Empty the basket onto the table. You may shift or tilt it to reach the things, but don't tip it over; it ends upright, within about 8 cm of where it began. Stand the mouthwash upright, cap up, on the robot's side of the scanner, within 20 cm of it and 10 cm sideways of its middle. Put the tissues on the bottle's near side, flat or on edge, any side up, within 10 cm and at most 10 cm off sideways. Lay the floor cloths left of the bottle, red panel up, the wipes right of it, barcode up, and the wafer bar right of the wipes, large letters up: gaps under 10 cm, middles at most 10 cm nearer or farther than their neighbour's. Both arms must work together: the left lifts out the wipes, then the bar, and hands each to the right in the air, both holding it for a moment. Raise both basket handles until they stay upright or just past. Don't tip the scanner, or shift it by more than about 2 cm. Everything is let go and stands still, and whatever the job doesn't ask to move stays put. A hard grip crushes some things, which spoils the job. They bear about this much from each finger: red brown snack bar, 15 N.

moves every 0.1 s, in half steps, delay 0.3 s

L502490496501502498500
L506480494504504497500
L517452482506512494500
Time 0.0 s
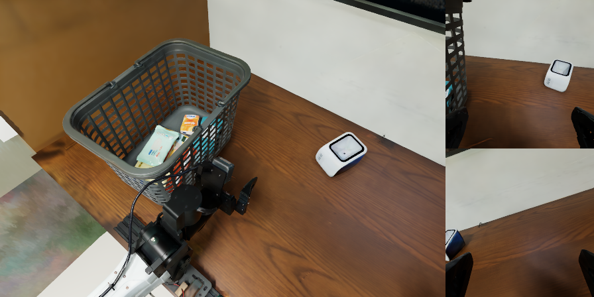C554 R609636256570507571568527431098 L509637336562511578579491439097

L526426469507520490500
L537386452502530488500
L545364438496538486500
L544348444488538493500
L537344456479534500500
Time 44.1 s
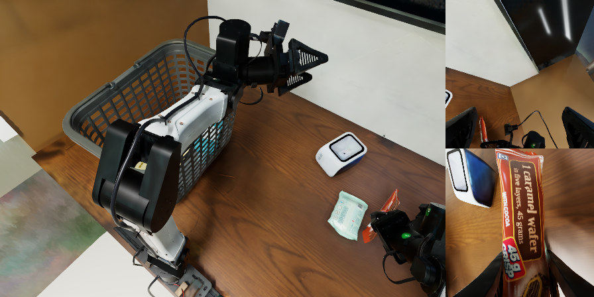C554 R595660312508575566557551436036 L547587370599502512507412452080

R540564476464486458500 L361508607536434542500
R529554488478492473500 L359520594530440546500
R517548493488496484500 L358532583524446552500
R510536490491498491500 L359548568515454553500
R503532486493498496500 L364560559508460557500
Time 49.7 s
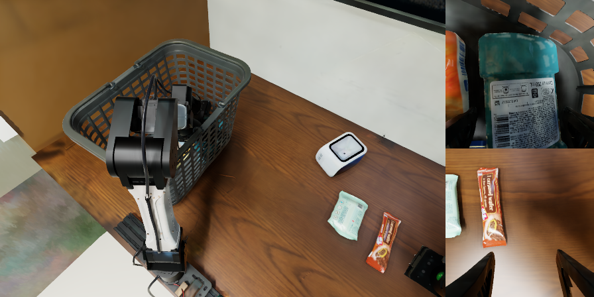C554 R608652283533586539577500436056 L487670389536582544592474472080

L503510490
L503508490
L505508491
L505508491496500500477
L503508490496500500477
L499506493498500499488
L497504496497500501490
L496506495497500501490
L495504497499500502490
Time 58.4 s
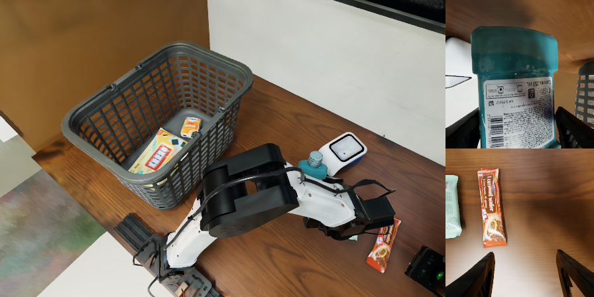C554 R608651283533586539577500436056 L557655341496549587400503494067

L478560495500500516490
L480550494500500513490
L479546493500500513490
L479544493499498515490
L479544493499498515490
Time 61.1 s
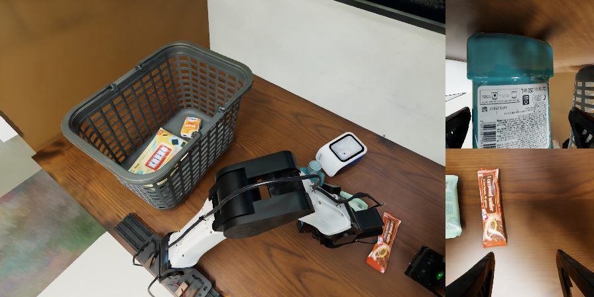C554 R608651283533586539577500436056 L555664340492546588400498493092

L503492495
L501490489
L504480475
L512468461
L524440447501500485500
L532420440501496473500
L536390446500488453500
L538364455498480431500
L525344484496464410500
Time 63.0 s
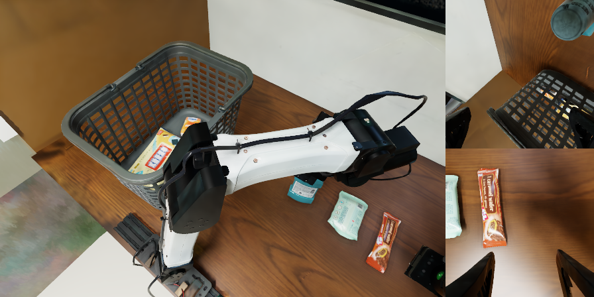C554 R608651283533586539577500436056 L543618346488564576460567437092

L418420585507424395500
L409422585512428397500
L404424589515430399500
L395434586520434408500
L389450584519438417500
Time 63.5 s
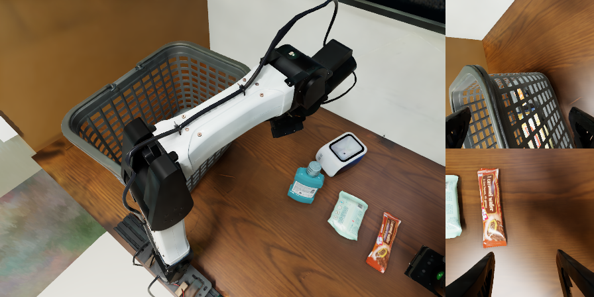C554 R608651283533586539577500436056 L524607367491571570541567438092

L386482577515444431500
L385504575513450439500
L391538568508460452500
L397558561503468461500
L415588545493480471500
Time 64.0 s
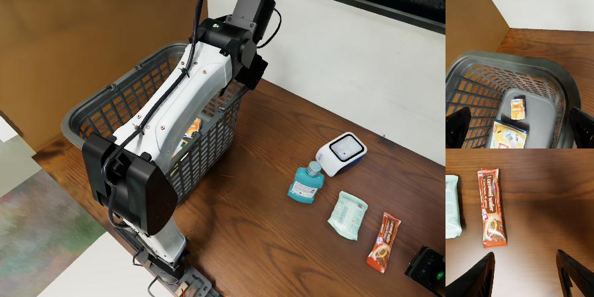C554 R608651283533586539577500436056 L500598388493563577591536480092

L429610539487490477500
L451640528477500483500
L465662520471508487500
L478668507469516490500
L483664498471520491500
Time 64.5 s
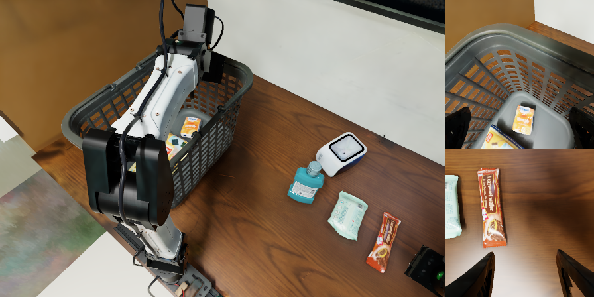C554 R608651283533586539577500436056 L478613400488565575599516502092

L488646489472522494500
L489632483476522494500
L494594486484520496500
L496568486488518498500
L500534496494514499500
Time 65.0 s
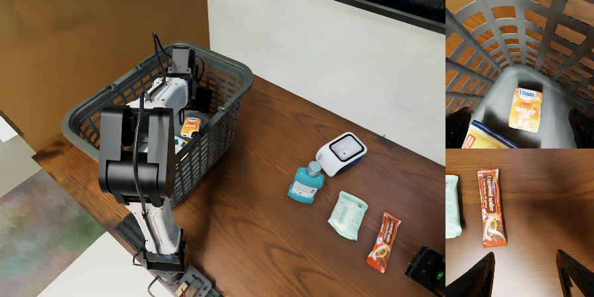C554 R608651283533586539577500436056 L472646400495579561599509496092

L500516500498510499500
L499510502500508500500
L499508502
L497508501
L497508501
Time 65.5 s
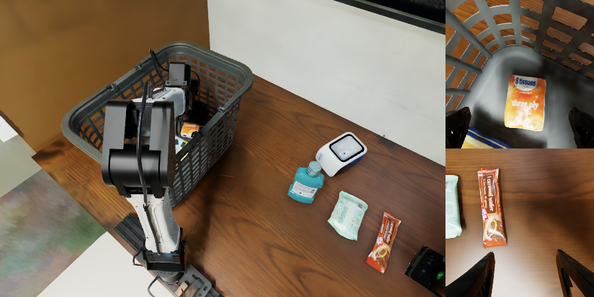C554 R608651283533586539577500436056 L471656398500583556599507489092

L497508501
L500506500
hold
hold
hold
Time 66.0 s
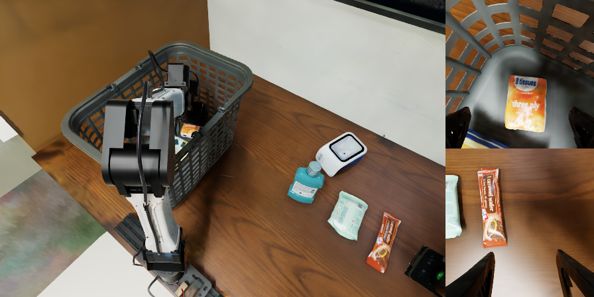C554 R608651283533586539577500436056 L471657398501583556599507487092

L500510500500502500478
L502522501500506500478
L503542499498510499489
L505558498498514499500
L505558496496514498500
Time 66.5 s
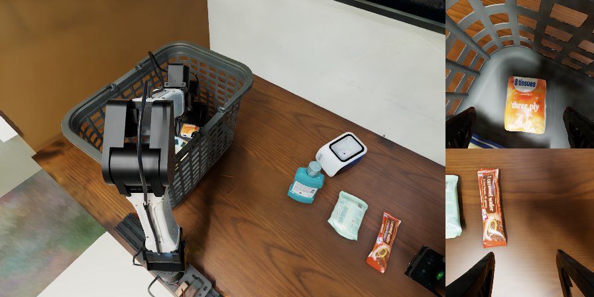C554 R608651283533586539577500436056 L471657399502583556599507486077

L506554494496512500500
L505542496498508499500
L505536498
L504528497
L501520498
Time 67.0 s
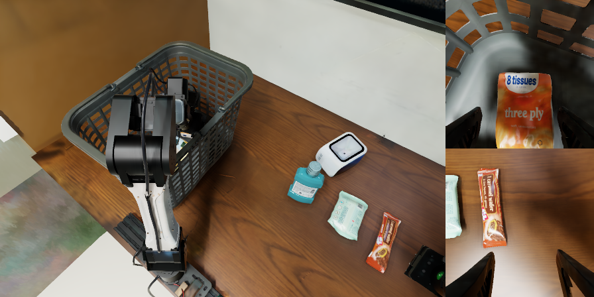C554 R608651283533586539577500436056 L471668399506583555598507479071

L501510498
L500508496
L500508496
L500508496
L500508496
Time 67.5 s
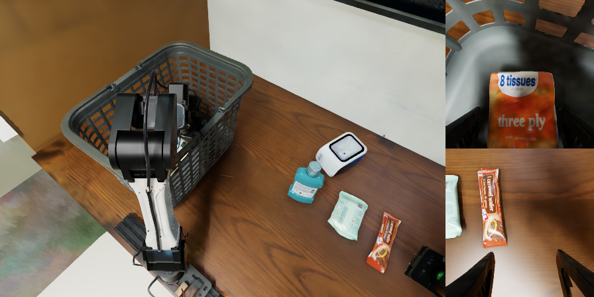C554 R608651283533586539577500436056 L472672399507582556597507477071

L500508496
L500508496
L500508496
L500506496
L500506496
L500506496
L500504496
L500504496
L500504496
L500504496
L500504496
L500504496
L499504497
L499504497
L499504497
L499504497497498501476
L499504497499498502476
L498500499500498500488
L498500499499500502494
L498500499499500502494
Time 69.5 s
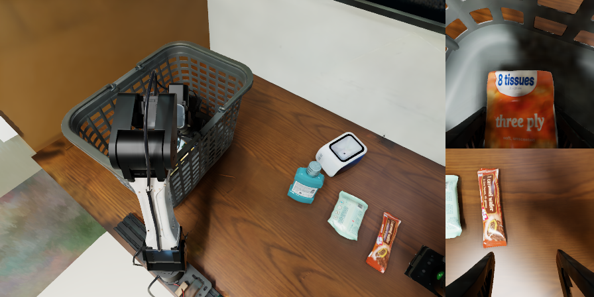C554 R608651283533586539577500436056 L472672399508583556597506477056

L497500501501500503494
L499498502502500501504
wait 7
L500492500
L500482500
L499454502
L498426504502498501500
L499384511511498501500
L501342528524496502500
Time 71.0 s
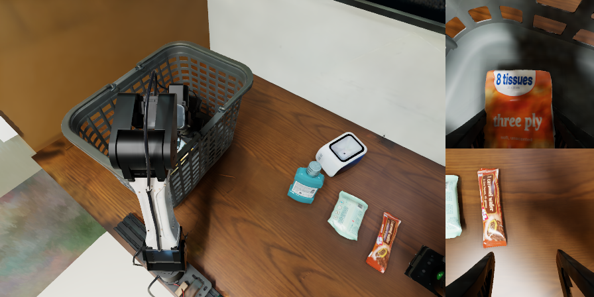C554 R608651283533586539577500436056 L472672398508583555597506477053

L510296541540496501500
L518260555552496501500
L530248550560498498500
L544252540562500495500
L559264521562506490500
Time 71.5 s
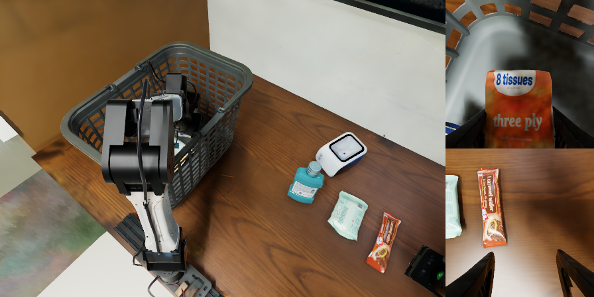C554 R608651283533586539577500436056 L471660392506587549598505479053

L570270508561508487500
L585278494559514484500
L596282481556520480500
L611302462550526479500
L620318449546532477500
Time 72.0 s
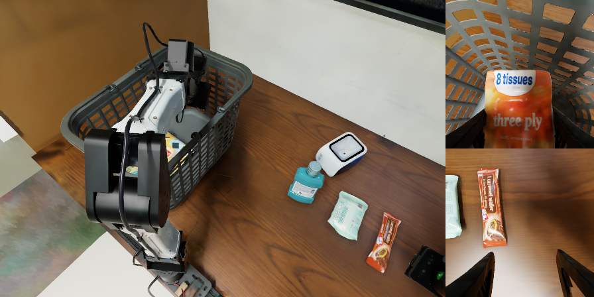C554 R608651283533586539577500436056 L481628395510570570597507479053

L633348433537540477500
L637368422531546476500
L641392410526554477500
L643414399520558479500
L641442385514562483500
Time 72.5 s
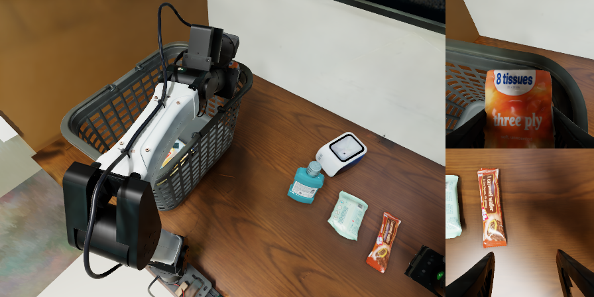C554 R608651283533586539577500436056 L503608387530556578592503462053

L631464379509562487500
L619478375506560489500
L612484372505562491500
L599492367506562494500
L591498365506562494500
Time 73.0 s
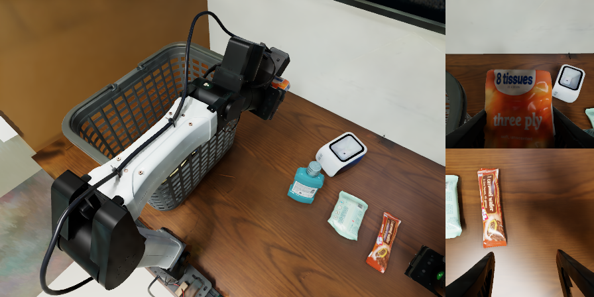C554 R608651283533586539577500436056 L531607367558554561573497432053

L578508363505560496500
L571514363504558497500
L557526369503554499500
L550536377502550501500
L534556394502542505500
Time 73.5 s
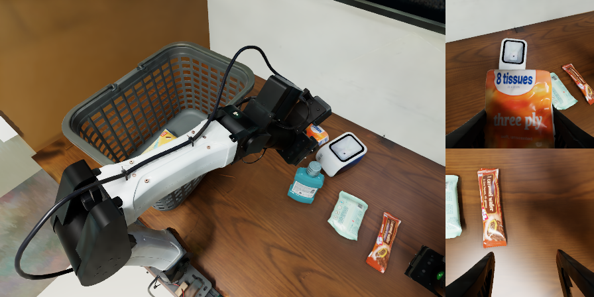C554 R608651283533586539577500436056 L548619344572561533547493412053

L527572408500534509500
L513594437502520517500
L503604461505510521500
L496606495510496519500
L493606517514486517500
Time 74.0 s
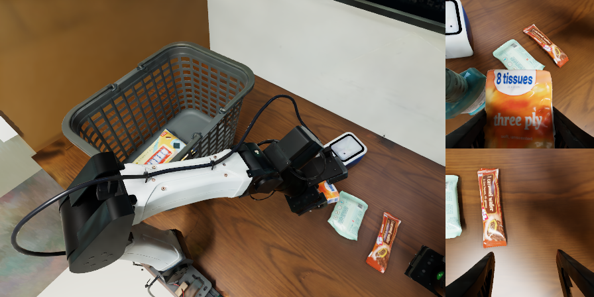C554 R608651283533586539577500436056 L554642318568573506521489403053

L496594529515484510500
L499584531512482507500
L509556525512488499500
L515534519509492496500
L522506514507498490500
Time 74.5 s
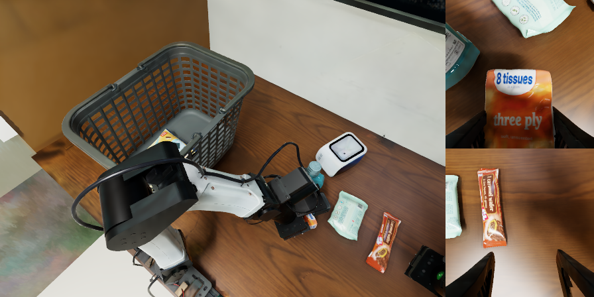C554 R608651283533586539577500436056 L548671316553584510526496403053

L520502509506500494500
L515500506
L515498506
L513498505
L513498505
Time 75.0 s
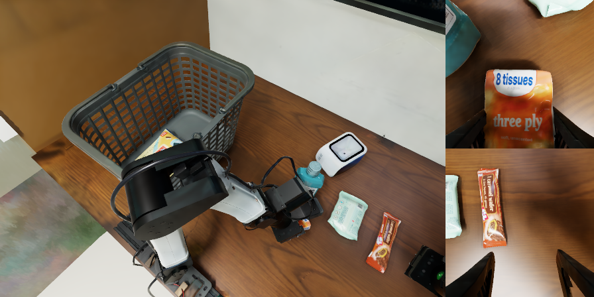C554 R608651283533586539577500436056 L548679318552584515530498404053

L513498505
L513498505
L513498505
L513498505
L514498503
L514498503
L513498505
L513498505
L513498505
L513498505504500497534
L513498505504500497534
L513494505502500496519
L510494503
L511494501
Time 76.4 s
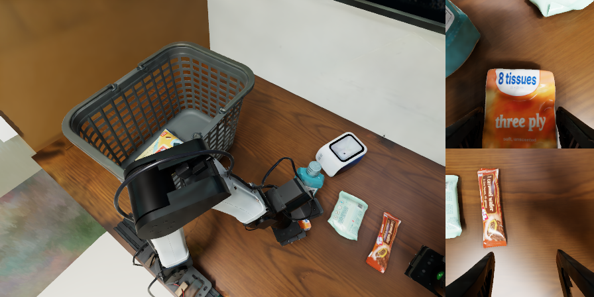C554 R608651283533586539577500436056 L548679318552584515530499405076

L511494501
L509486500
L506478501
L504454497
L500430496501502494500
L506392489501506485500
L523356487502510471500
L544318485502516458500
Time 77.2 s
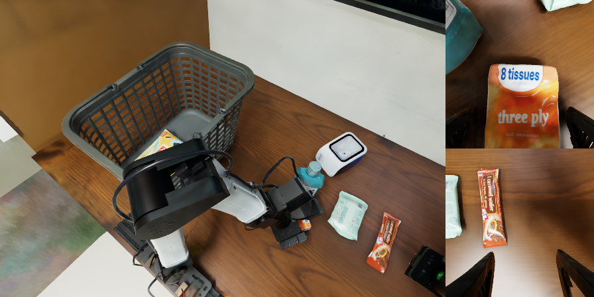C554 R608651283533586539577500436056 L546679318548586515530500405086

L555300482502520449500
L554294493507524445500
L546294502511524445500
L533298531521518448500
L521302550528512452500
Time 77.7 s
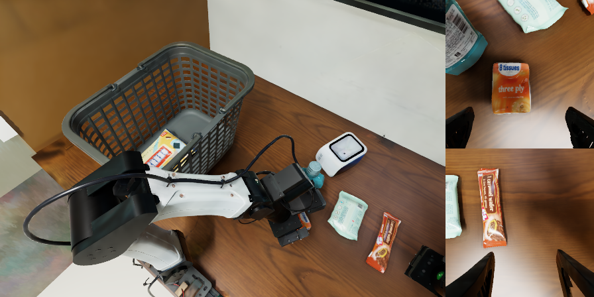C554 R608651283533586539577500436056 L544659314555583510527494404086

L501316575536500458500
L486326590542494464500
L467342605545484472500
L454352611547480480500
L438362616549474485500
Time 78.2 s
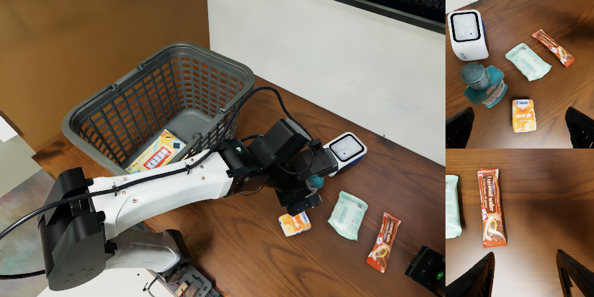C554 R608651283533586539577500436056 L547630324572567518525498403086

L427368620550470491500
L413380616549466497500
L403386614546464502500
L394396609544462508500
L387404605543462512500
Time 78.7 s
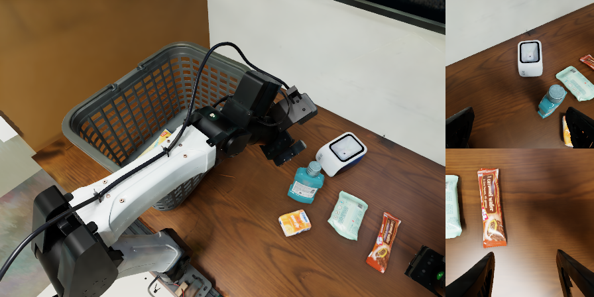C554 R608651283533586539577500436056 L536613349569556546546516412086

L378414596539462516500
L370416589537460520500
L365424582534462525500
L363434574530464529500
L367466562520470534500
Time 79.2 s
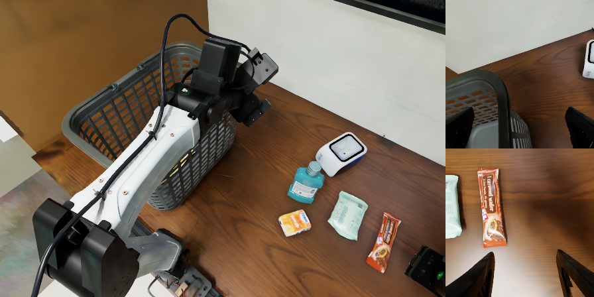C554 R608651283533586539577500436056 L514604372546551573567534434086

L372490552512476536500
L393526534500488538500
L410556520488496539500
L435588499476508537500
L451616485466516534500
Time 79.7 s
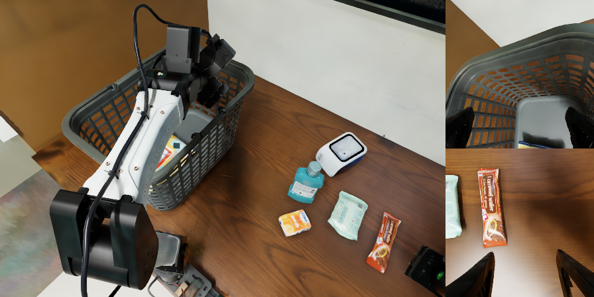C554 R608651283533586539577500436056 L486606387516555582573550453086

L470622468462526529500
L482620458462532525500
L493602453466536516500
L500586453471536512500
L504554463481530506500
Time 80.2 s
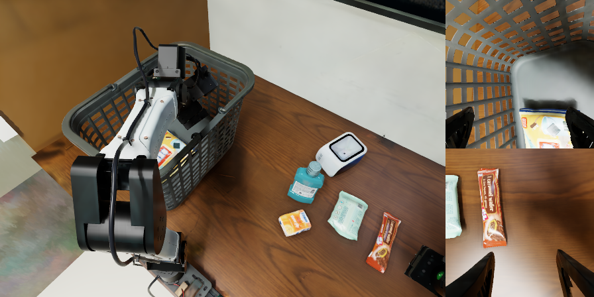C554 R608651283533586539577500436056 L474633384505578563561548437086

L506530476490526502500
L506504489498518499500
L505490498504514497500
L505484503506510497500
L504482505506508497500
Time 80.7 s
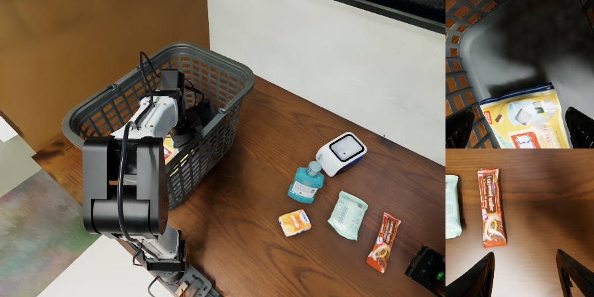C554 R608651283533586539577500436056 L472651375507590543547535419086

L504482505506506497500
L504482505506506497500
L504482505506506497500
L503482504508504498500
L503482504507502499500
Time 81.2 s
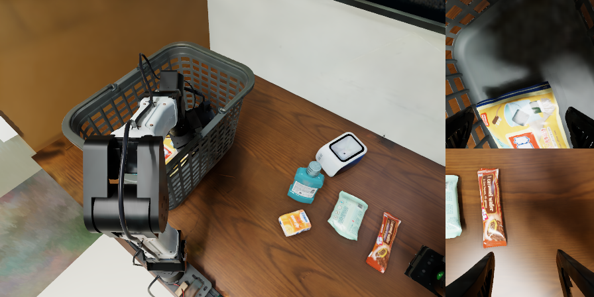C554 R608651283533586539577500436056 L473652375508591541545534417086

L501484503507500499500
L501488503
L501492503
hold
hold
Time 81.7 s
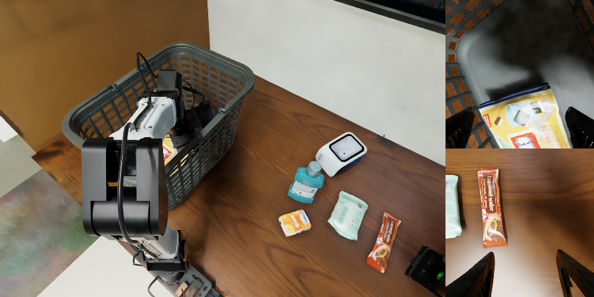C554 R608651283533586539577500436056 L473650375511590543543535417086

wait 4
L498512499
L498522499
L498548495500500496500
L497568494499500493500
L498580487496500491500
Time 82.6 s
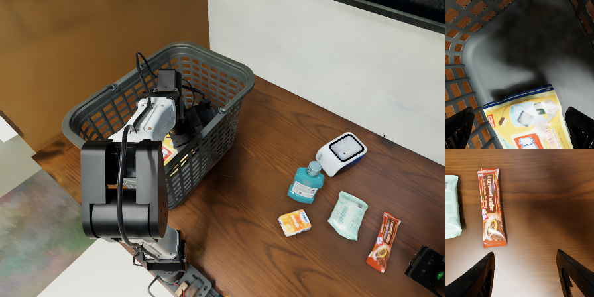C554 R608651283533586539577500436056 L473650375511589545543537418086

L498582487494502490500
L498580490489500492500
L497576489485500494500
L490558497488490498500
L481546501489480503500
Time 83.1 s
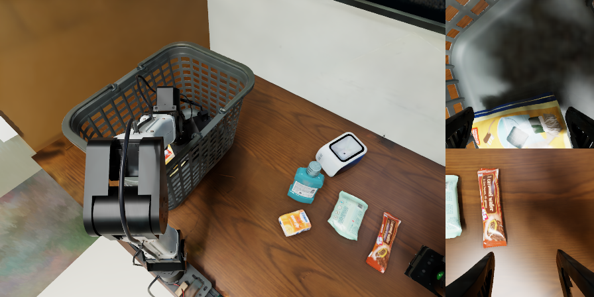C554 R608651283533586539577500436056 L472660376514586550546539420086

L470532505489466508500
L462526507491454513500
L458518511491448516500
L455514517493444517500
L447512519494442520500
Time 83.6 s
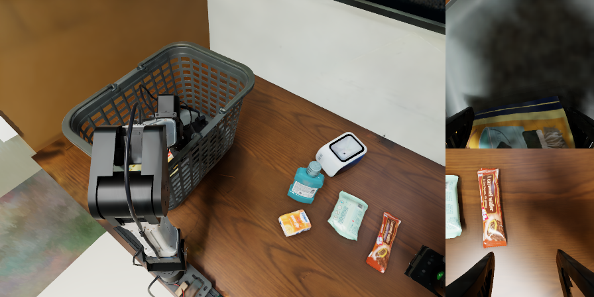C554 R608651283533586539577500436056 L470667377509587548552537423086

L443510517496440520500
L450510512494448520500
L451508508495456518500
L460508503496468516500
L466508500495476513500
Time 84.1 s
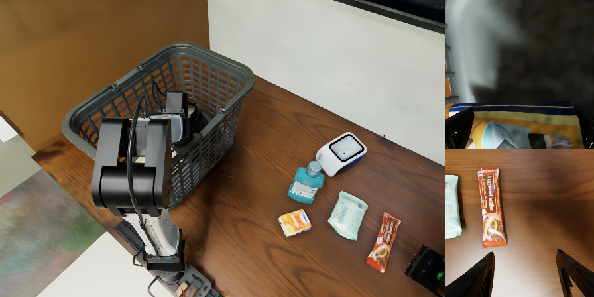C554 R608651283533586539577500436056 L466667380493588548567540437086

L471510498493482512500
L475510500494486511500
L477512501494488511500
L478512499494490511500
L479510498494492511500
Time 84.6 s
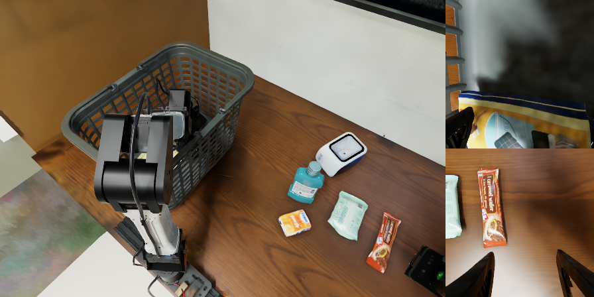C554 R608651283533586539577500436056 L463667381483587546574542448086

L482508495495494509500
L487506495497496505500
L491504495
L496504495
L499504497
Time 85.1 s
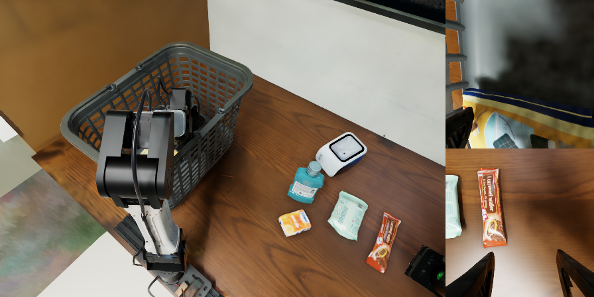C554 R608651283533586539577500436056 L461668381478587544574544450086

L499504497
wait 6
L504502497
hold
L498500499499500502500
L496496500501498503500
L488486501503494506500
L484476500506488510500
L477462501509484516500
L474450502514480521500
L476438507519480524500
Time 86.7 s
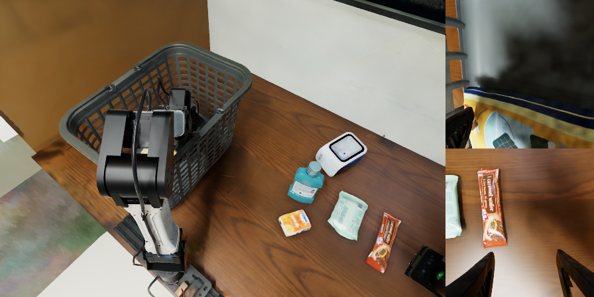C554 R608651283533586539577500436056 L460668381476587544574545451086

L479426514525482525500
L481418519529486522500
L478414520531488519500
L478416520528490515500
L476418519527490512500
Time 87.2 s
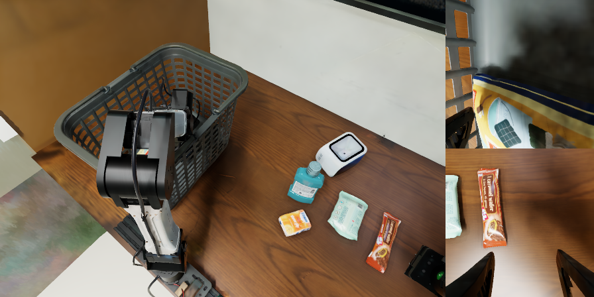C554 R608651283533586539577500436056 L455666379463584540574553458086

L473420520525488513500
L468418521523488512500
L472420523521488511500
L475420525521490511500
L484426525522492510500
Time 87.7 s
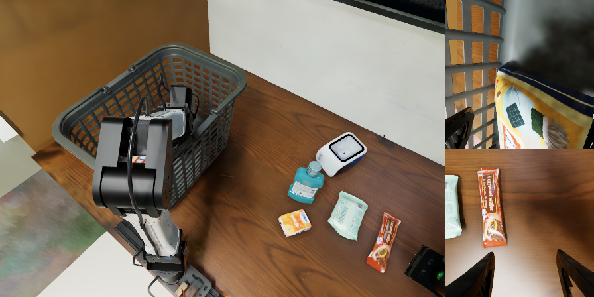C554 R608651283533586539577500436056 L452660379456579543572559465086

L489430524523494508500
L491434525523496508500
L494436524523496508500
L494436524521496507500
L494436524522496505500
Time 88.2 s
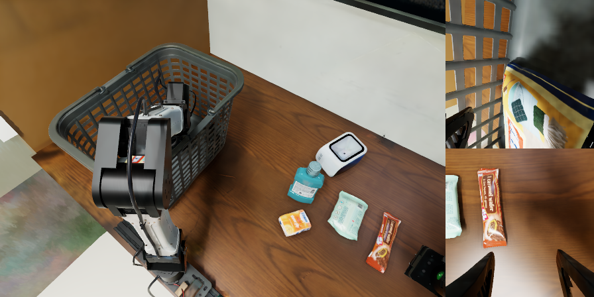C554 R608651283533586539577500436056 L449658379453578541572561467086

L497444523520498504500
L504466518513500500500
L508488511505502498500
L511500506
L510504503
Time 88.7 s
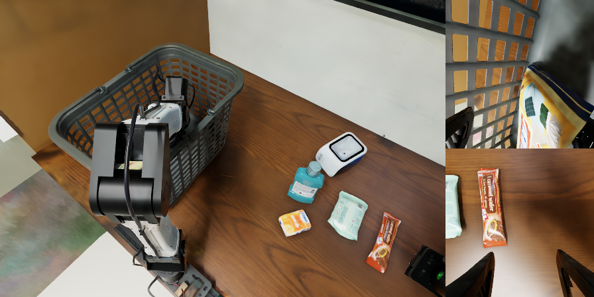C554 R608651283533586539577500436056 L447651381448572546570567474086

L510504503
L508504502
L508504502
L506504501
L504504500
L504504502
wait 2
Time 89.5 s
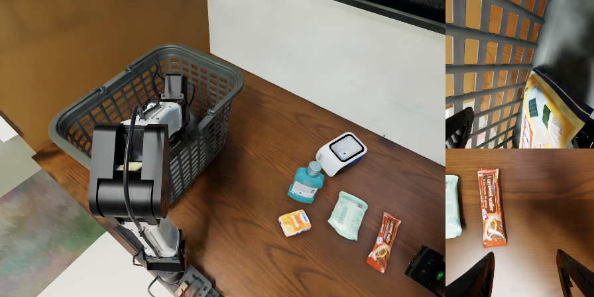C554 R608651283533586539577500436056 L447650382449571547570567476086

hold
hold
L496504498500500500460
L493508496500500500460
L491508495499500502460
L494510490496500503460
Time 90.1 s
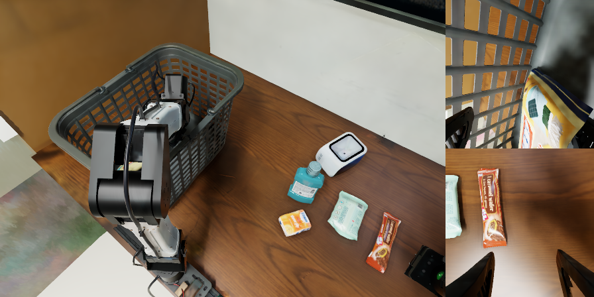C554 R608651283533586539577500436056 L448650382449572548571566475077

L495512488495500502464
L491510488496498503478
L489508487495498504481
L489508487495498504482
L491508488495498504482
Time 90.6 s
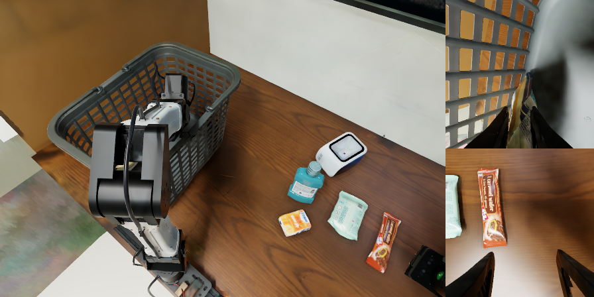C554 R608651283533586539577500436056 L449650383451572550571565475020

L491508488
L491508488
L491508488
L490508490
L491508491
L493508492
L494506494
